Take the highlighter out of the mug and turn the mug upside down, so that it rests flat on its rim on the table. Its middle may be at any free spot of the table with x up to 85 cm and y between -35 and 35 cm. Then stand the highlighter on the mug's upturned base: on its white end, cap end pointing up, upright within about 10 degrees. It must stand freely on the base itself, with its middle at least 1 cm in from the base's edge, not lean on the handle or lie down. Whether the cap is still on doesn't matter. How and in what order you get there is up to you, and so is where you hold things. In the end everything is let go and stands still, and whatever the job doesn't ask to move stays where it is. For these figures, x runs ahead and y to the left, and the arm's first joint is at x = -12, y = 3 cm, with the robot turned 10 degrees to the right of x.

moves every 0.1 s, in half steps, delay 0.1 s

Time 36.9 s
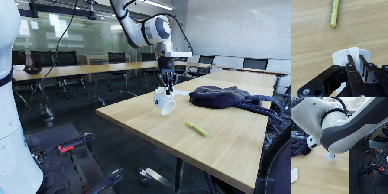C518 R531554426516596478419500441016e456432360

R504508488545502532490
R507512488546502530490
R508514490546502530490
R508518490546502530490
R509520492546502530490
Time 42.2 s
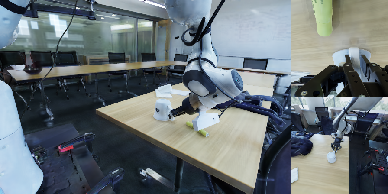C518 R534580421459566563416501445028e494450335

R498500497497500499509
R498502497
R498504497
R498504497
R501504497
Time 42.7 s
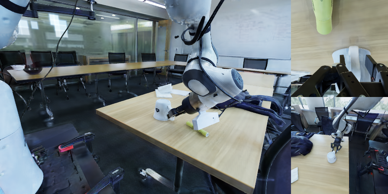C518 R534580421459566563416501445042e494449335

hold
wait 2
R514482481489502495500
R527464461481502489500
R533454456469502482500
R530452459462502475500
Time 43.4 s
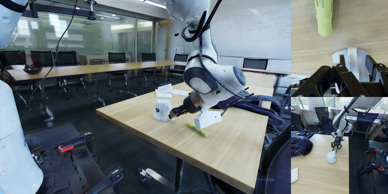C518 R536578418461570560416500445042e492447336

R523460470455502472500
R516470477454504470500
R515478483452504472500
R518486483452504472500
R523490485454504470500
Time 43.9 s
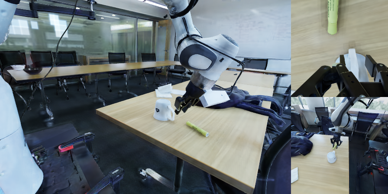C518 R542571413475589537416499446042e481437341

R530492487454504470500
R532496491454504470500
R533498492454504470500
R538500499454502470500
R543502503455502472500
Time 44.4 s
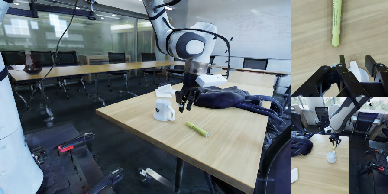C518 R547567410493599508415498448042e472434350

R543508503455502472500
R544518502453504473500
R543528500453504473500
R540534502456502477500
R535536506463502481500
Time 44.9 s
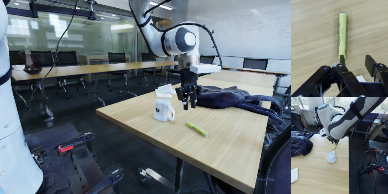C518 R552565408511598481413500450042e465436359

R530538506467500483500
R528538503470500484500
R524538501470500484500
R521536503471500485500
R516532506479500490500
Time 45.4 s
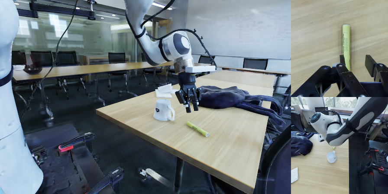C518 R555568407521591464413501451042e463443367

R516528509487500494500
R513524508492500498500
R512520507493500500500
R509518506493500500500
R506520508
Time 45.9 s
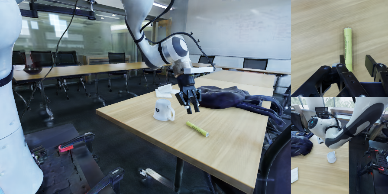C518 R556569407524588459413501451042e463446370

R504522507
R502518506
R501512504
R499504503
hold
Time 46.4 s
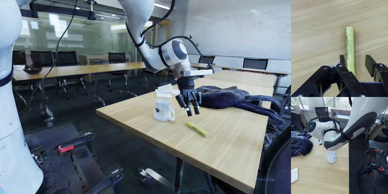C518 R557572408525586456413499451042e464450372

R499494498
R499494498
R496496498
R496496498
R494496499
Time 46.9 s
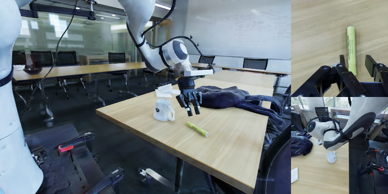C518 R558572408524586456413500451042e464450372

R494496499
R494496499
R496496498
R495498496
R497500495
R497500495
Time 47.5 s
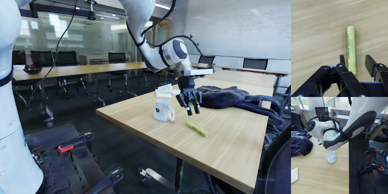C518 R557572408524587456413500451042e464450372

R497502495
R497500499
R498500501
hold
hold
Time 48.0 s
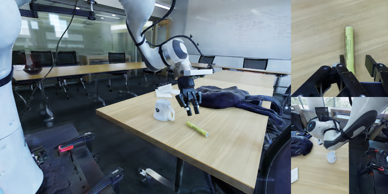C518 R557572407524587456413499451042e464449372

hold
R506520491
R511540481
R511538483
R518548483
R520550487
R521552488
R520544494
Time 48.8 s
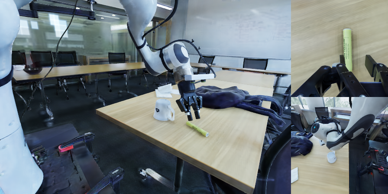C518 R557577403523587456413498451042e465450372

R518540495
R518534498
R518532498
R518532498
R519532497
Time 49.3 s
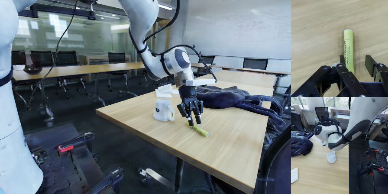C518 R558581401523587456413498451042e467453372

R519534497
R518532498
R517528501
R517522503
R515518504
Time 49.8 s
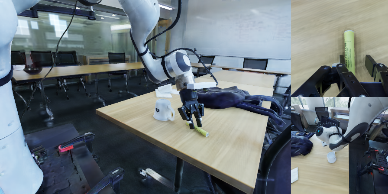C518 R559584400523587456413498451042e468454372

R514514507
R514514507
R513514506
R512510504
R511506505
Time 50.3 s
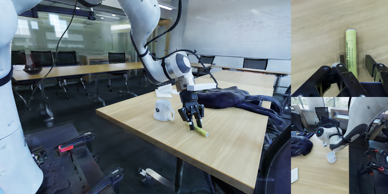C518 R559586400523587457413499451042e468455373

R508502504
R504498502
hold
R501496497
R499496496
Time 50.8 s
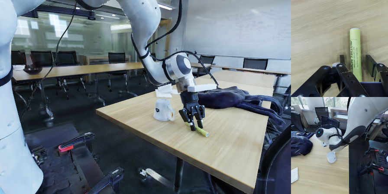C518 R561586401524587457413500451042e469456373

R498496497
R498498497
R498498497
R496498498
R496498498
R496498498
R496498498
R496498498
R496498498
R496498498
R496498498
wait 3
R497498499500500500460
R497498499500500500460
R497498499500500500460
R497498499500500500470
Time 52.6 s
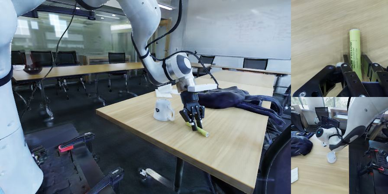C518 R561586401524587456413500451025e469456373

R499498498500500500480
R499500498500500500483
R499500498500500500483
R499500498502500499483
hold
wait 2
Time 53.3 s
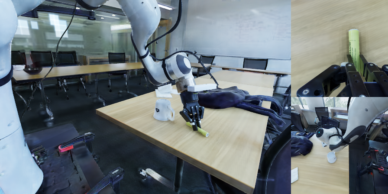C518 R560586400524587456413499451017e469456373

R502500503
R501468509514500507490
R498438511529500515490
R489414517542500523490
R481402518549498530490
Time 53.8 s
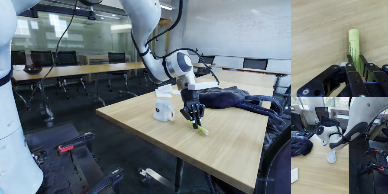C518 R561583401523589461413501451017e469452370

R468400524553498532490
R459404529555496533490
R448412541555496533490
R444420546554496531490
R440428554553496530490
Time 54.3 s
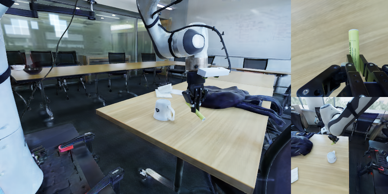C518 R556565406505599490412500453017e471437355

R439432557555496528490
R437438561555496528490
R437442561554496527490
R457458543539496520490
R455462544539496520490
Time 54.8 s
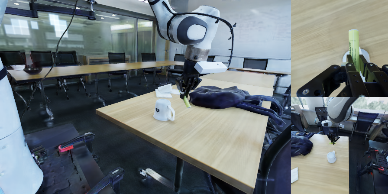C518 R544554417488597521412500453017e469429344

R449462553543496522490
R461470543535496517490
R460468545539496520490
R460468545540496521490
R469470540537496519490
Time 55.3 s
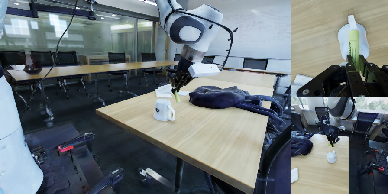C518 R535549425478589540412499452017e469427340

R474474537537496519490
R477476534537498516490
R478478536537498516490
R488482529532498512490
R493484529532498512490
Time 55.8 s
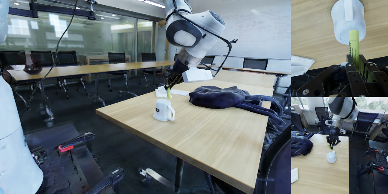C518 R527547430469578554412498452017e470427337

R497488528532498512490
R500490529533498514490
R503492527535500513490
R510492522528500510490
R513496520538500513490
